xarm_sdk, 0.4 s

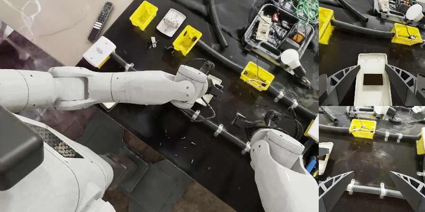R 408 -338 90, 46 8 -88, 13 -99 -2, 89. L 468 -136 48, 52 -14 -84, 5 -98 20, 72. Camera 134 -152 826, 20 14 -97, 58 -81 0
right.set_servo_cartesian([407.7, -337.8, 89.6, -178.9, -28.0, 7.2])
right.set_gripper_position(844)
left.set_servo_cartesian([467.9, -135.9, 47.6, 166.8, -30.2, 9.8])
left.set_gripper_position(682)

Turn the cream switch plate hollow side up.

right.set_servo_cartesian([407.0, -336.2, 88.7, -179.3, -27.9, 7.9])
right.set_gripper_position(850)
left.set_servo_cartesian([468.9, -143.9, 31.0, 177.3, -30.2, 3.6])
left.set_gripper_position(523)
